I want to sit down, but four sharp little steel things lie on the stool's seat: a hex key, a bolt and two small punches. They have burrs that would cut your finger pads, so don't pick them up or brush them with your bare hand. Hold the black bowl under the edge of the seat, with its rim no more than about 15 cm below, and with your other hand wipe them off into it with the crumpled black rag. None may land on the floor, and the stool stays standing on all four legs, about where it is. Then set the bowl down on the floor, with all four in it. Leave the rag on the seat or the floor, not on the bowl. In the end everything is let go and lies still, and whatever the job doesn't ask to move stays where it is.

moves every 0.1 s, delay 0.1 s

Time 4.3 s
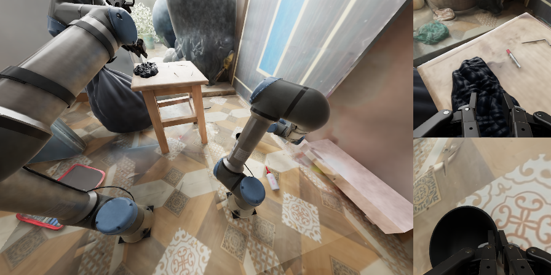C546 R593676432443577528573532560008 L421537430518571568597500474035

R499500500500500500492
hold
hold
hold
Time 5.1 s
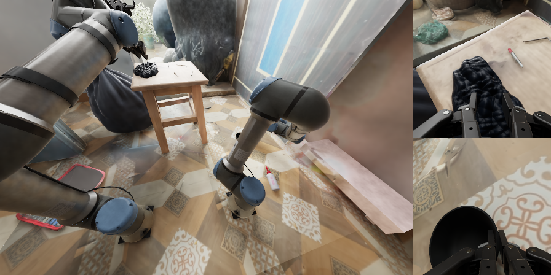C546 R593674432443577527573533560008 L420539431519571568596500473035

R489450508 L500516501
R480450514 L500512500
R466448523501499499492 L499509500
R458447527501498498492 L499508499
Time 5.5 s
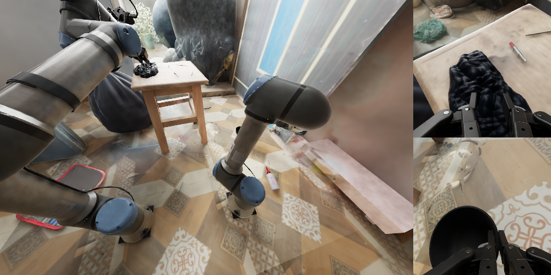C546 R588657435443577527573533560008 L421545431519571568596500473035

R452446531502498498492 L499505499500501500464
R452446532 L499502499500501500464
R452446532502499499492 L499501500500500500466
R452446531501498499492 L500502500500500500481
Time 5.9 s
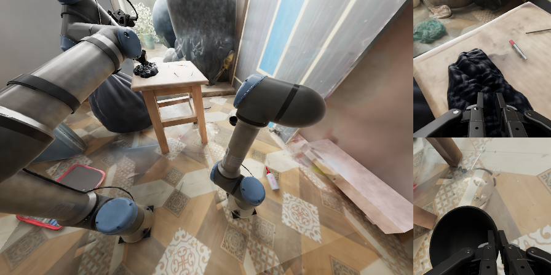C546 R571638446444578527572530562008 L421546431520571568596500472014

R452445531502498498492 L500502500500500500491
R452445531 L500501500500500500491
R451446531501498498492 L500501500499500500491
R452447531
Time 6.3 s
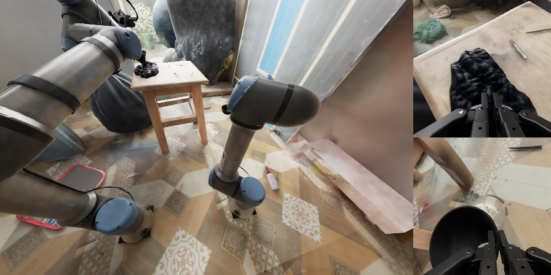C546 R554619458445579527571528564008 L421546431520571568596500472009

R452448531501498499492 L500496500
R452448530502499499492 L500492501
R452447531502498499492 L502492507500499499491
R452449531501498499492 L504495514501498499491
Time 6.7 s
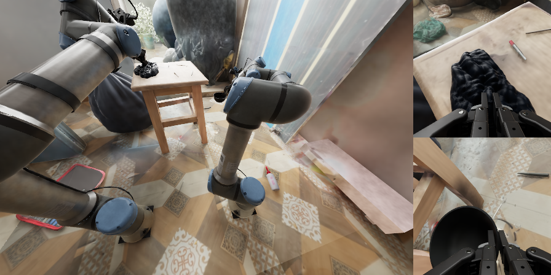C546 R536599469445579527570526566008 L421545431520571567596500472009

R452448531501498499492 L508498526500496500491
R451448530501498498492 L512498535500495500491
R455452527 L513499539500494500491
R459457524501499499492 L512500537500494500491
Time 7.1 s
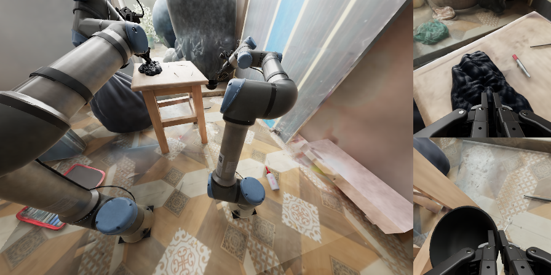C546 R518580480446580527569524569008 L423544441517571568597500477009

R466470513 L509500527500496500491
R470478505 L507500518
R473485496 L503500507
R472486493 L502499503
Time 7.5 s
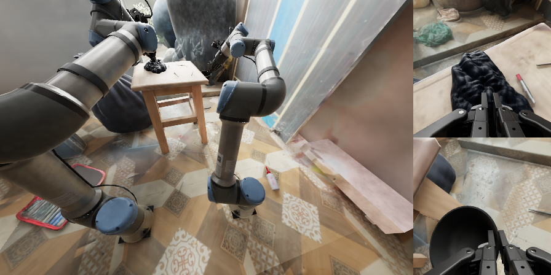C546 R506570484446580527569523569008 L426544450514571569598500481009

R477489492
R481491493
R491492496
R496495498
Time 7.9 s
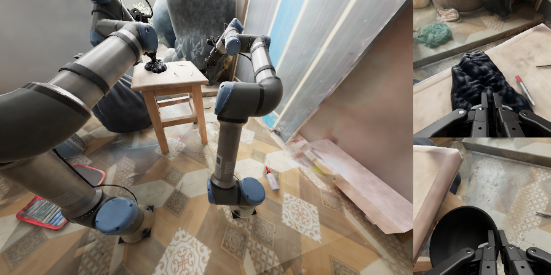C546 R498567482446580527569523569008 L427544450514571569598499481009

R501496499
R501497499
R501497499
hold
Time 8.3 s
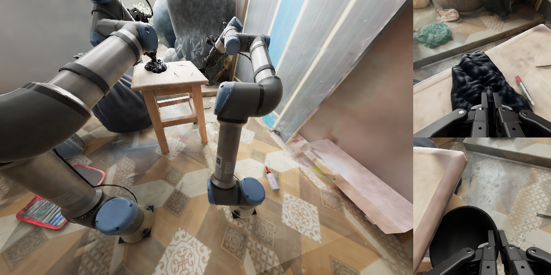C546 R497566482446580527569523569008 L427544450514571569598499481009

hold
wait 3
L504500502
L508500504
L517500508
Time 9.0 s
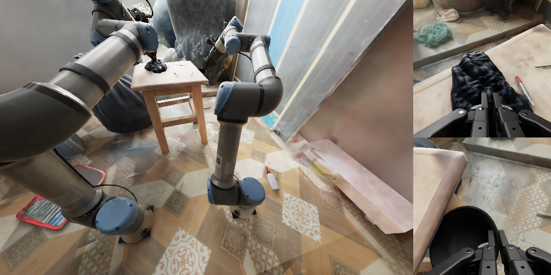C546 R497566482446580527569523569008 L427544451514571569598500481009

L523500510
L528500512
L529500512500499500491
L529500513
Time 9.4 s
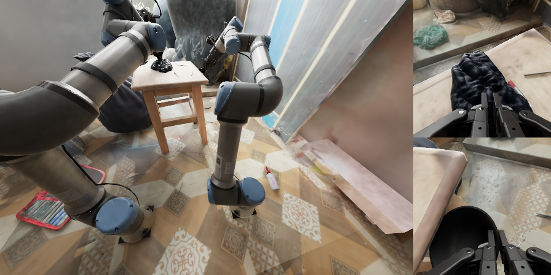C546 R497566482446580527569523569008 L436544454513571569598500481009

L530500513
L529500513
L530500513
L529500513
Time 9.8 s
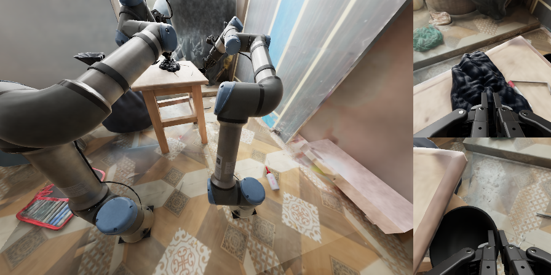C546 R497566482446580527569523569008 L446544459513571569598500482009

L529500513
L529501512
L529501512
L522501509
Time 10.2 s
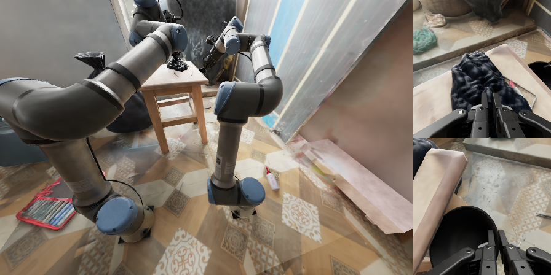C546 R497566482446580527569523569008 L457544464513571569598500482009

L515500507
L506500503
L503500502
hold
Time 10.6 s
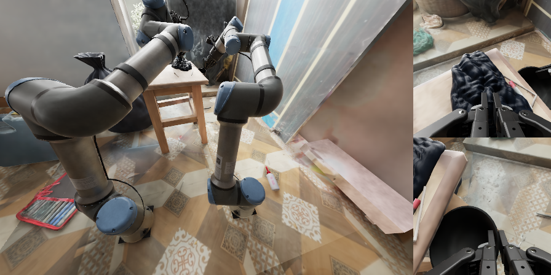C546 R497566482446580527569523569008 L462544466513571569598500482009

hold
hold
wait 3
R499500502 L503500501500499500491
R498500505 L507500501
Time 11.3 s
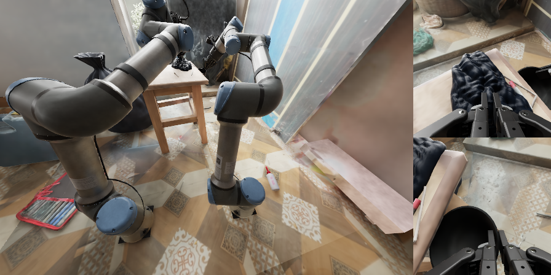C546 R497566482446580527569523569008 L462544466513571569598500482009

R498500504 L512500502500498500491
R499502502 L513500503
R499502500 L514500503500498500491
L514500503500498500491
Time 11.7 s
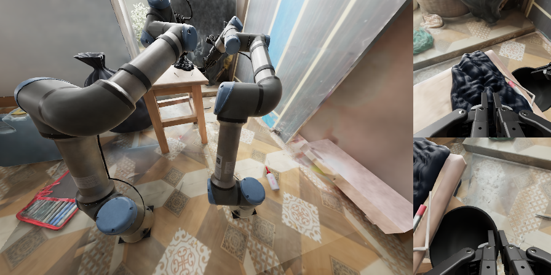C546 R497565483446580528569522569008 L466544467511571569599500484009

L515500503500497500491
L515500504
L513500503500498500491
L511500502
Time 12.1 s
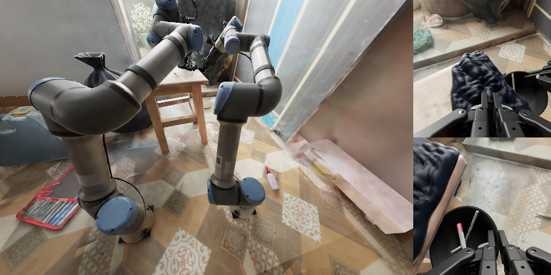C546 R497565483446580527569523569008 L471544468509571570599500487009

L500500501
L490500500500501500491
L471500498500503500491
L458498496501504500491
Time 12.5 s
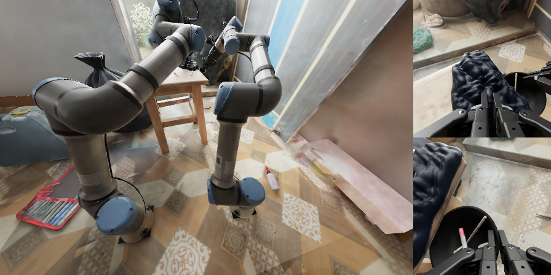C546 R497565483446580527569523569008 L471545469509571569599500487009

L448498492501505500491
L449498489501505500491
L455499475500505500491
L463498464500505500491
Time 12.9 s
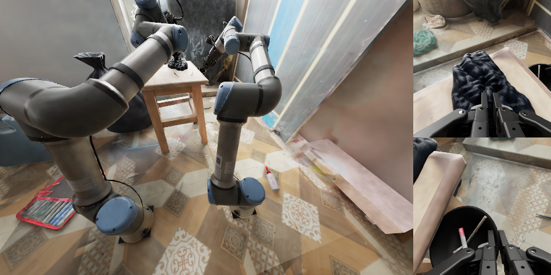C546 R497565483446580527569523569008 L454545465514571569598500481009

L470498453500505500491
L471498451500506500491
L474499449500505500491
L475499450500505500491
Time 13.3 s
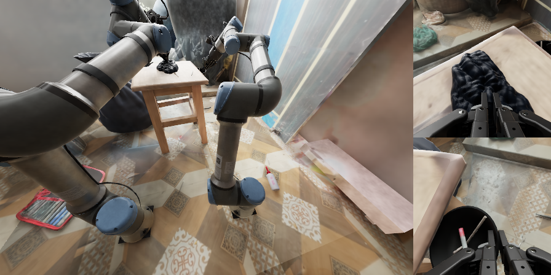C546 R497565483446580527569523569008 L442545449518571568597500474009

L489499449501505500491
L500499448501506500491
L513499449501505500491
L516498452500505500491
